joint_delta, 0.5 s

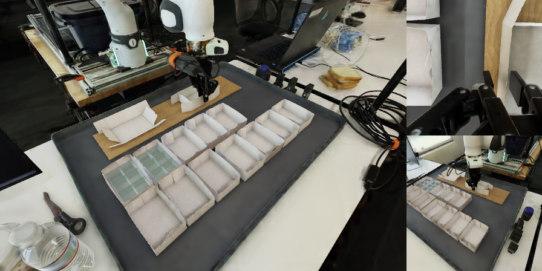R joints 9 15 -2 -148 0 169 -82, 453 58 30, 8 0 -100, -100 0 -8, 26. Camera 919 -362 469, -52 47 -72, 66 75 1

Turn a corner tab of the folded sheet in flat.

R507421472483512428619517
